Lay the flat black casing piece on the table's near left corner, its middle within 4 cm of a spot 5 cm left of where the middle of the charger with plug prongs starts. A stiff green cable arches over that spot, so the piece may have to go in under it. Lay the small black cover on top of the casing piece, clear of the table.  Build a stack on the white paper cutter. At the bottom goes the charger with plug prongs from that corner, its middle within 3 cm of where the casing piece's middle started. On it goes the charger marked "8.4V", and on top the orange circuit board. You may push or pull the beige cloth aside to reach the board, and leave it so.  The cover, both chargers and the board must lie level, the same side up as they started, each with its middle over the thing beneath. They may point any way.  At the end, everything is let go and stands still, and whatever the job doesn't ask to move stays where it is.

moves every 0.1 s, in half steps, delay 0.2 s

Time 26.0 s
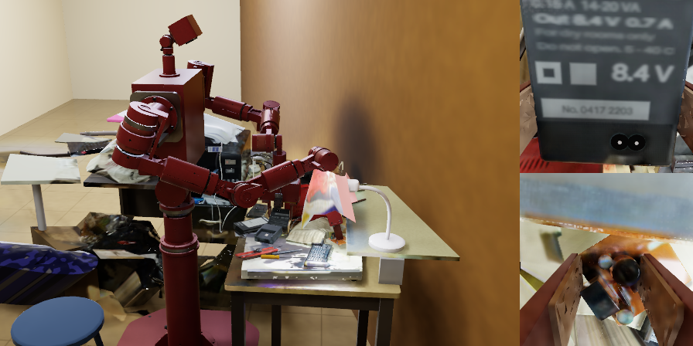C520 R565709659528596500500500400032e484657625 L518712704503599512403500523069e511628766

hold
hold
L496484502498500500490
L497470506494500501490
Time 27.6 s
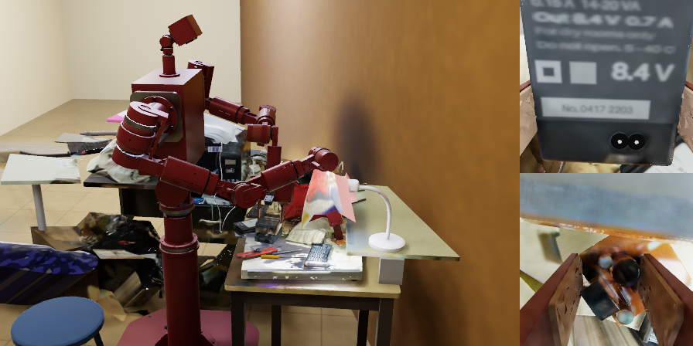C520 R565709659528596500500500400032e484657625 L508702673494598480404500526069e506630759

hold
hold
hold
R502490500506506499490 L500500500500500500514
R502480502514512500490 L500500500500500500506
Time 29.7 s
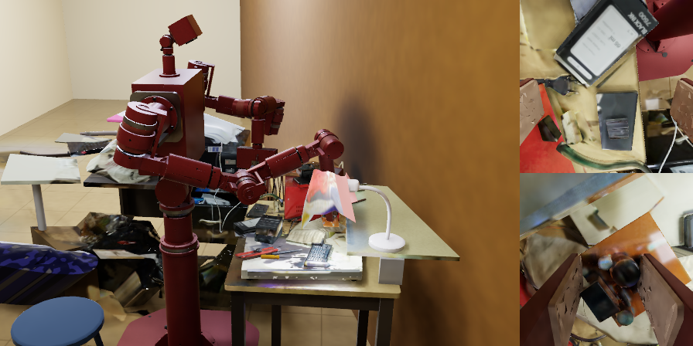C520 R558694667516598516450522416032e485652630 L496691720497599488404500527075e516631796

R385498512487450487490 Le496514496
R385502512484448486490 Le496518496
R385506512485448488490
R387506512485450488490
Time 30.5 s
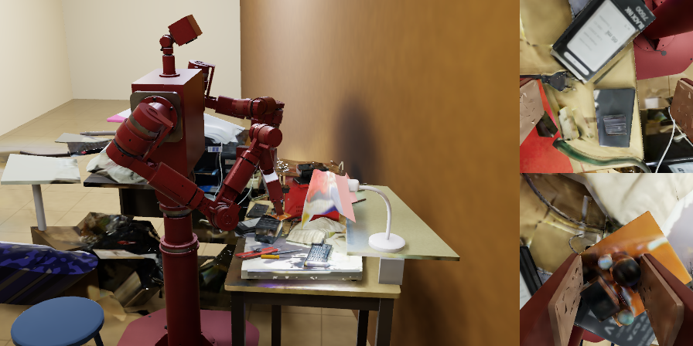C520 R513693673525596510520505402032e467674626 L496691721497599488404500527075e516633797

R484520500496494498490 Le494518497
R496518500 Le494520497
R500510500
hold
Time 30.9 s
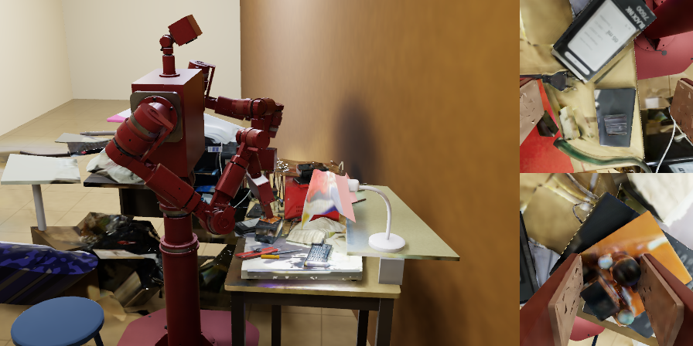C520 R507697673527596509530500405032e464678623 L496691721497599488404500527075e515635797

hold
hold
R500500500500500500516
R500500500500500500516
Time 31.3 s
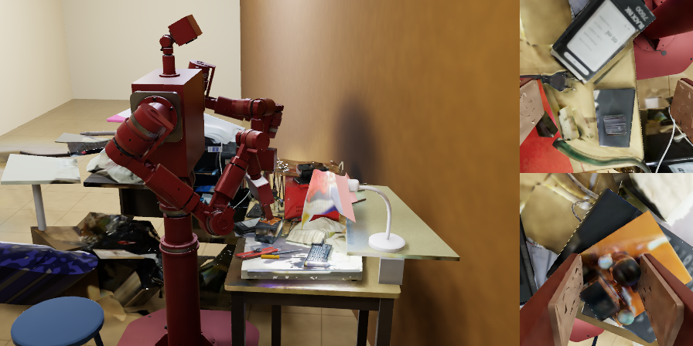C520 R506698673527596509530500405032e463678623 L496691721497599488404500527075e515635797

R500500500500500500508
hold
hold
hold
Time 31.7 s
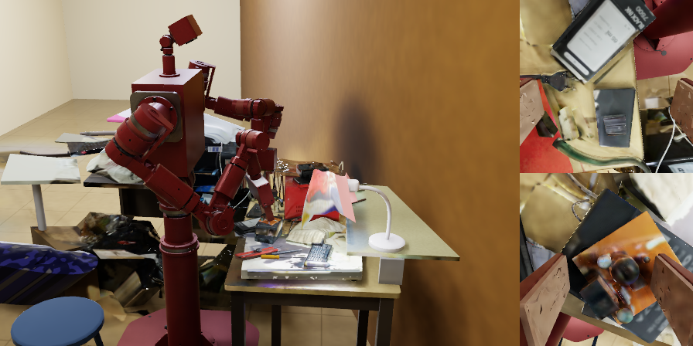C520 R506698673527596509530500405048e463678623 L496691721497599488404500527075e515636797

R496488498
R494476499
R496464480
R498456462502500502500
R504470445
R511482434
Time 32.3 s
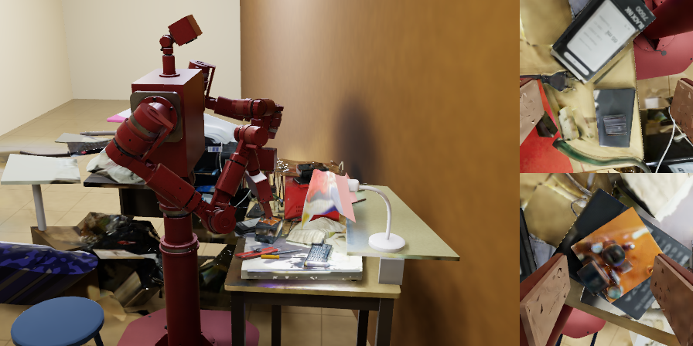C520 R505692670526596508530500405048e465677622 L496691721497599488404500527075e515636797

R511490451e515494456
R507494469498500498500e512494466
R502498486
hold
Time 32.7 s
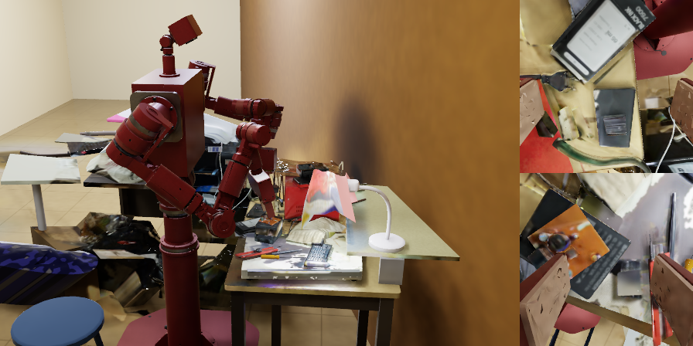C520 R507688659526596509530501405048e468675615 L496691721497599488404500527075e515636797

hold
hold
hold
hold
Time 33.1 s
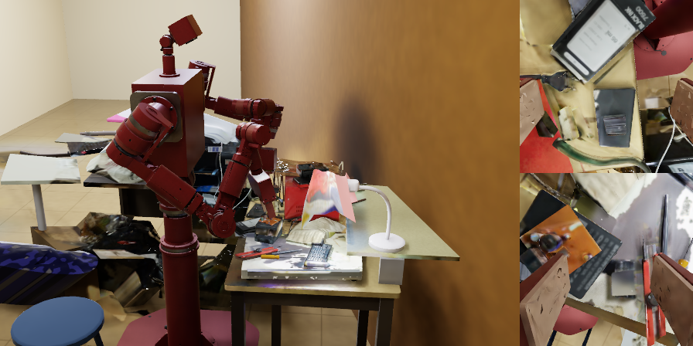C520 R507688658527596509530500405048e469675614 L496691721497599488404500527075e515636797

hold
hold
hold
hold
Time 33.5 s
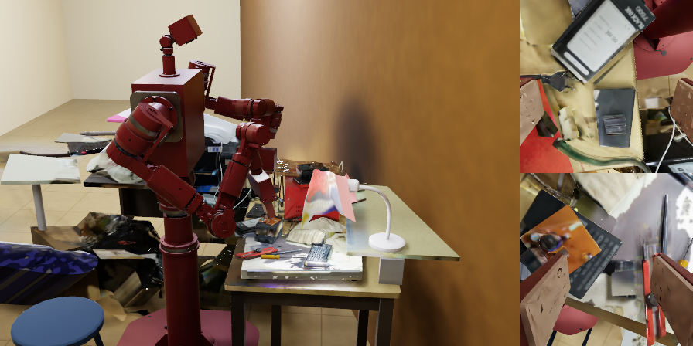C520 R507688658527596509530500405048e469675614 L496691721497599488404500527075e515636797

hold
hold
hold
hold
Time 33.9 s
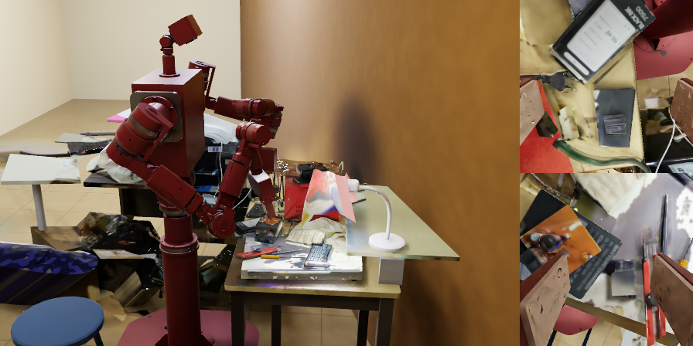C520 R507688658527596509530500405048e469675614 L496691721497599488404500527075e515636797

done
